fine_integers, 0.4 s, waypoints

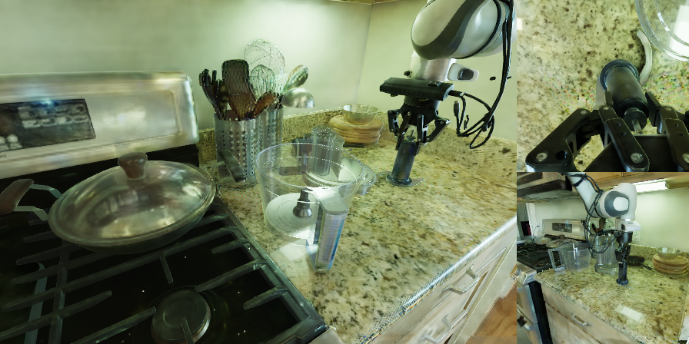R 563 -127 100, 0 1 -100, 99 16 0, 40. Camera 195 503 346, 79 -41 -45, -46 -89 0
56280,-12727,9995,-20381,-23862,-86,3992

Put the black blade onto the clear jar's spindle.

56091,-13453,12596,-20010,-24194,9,29
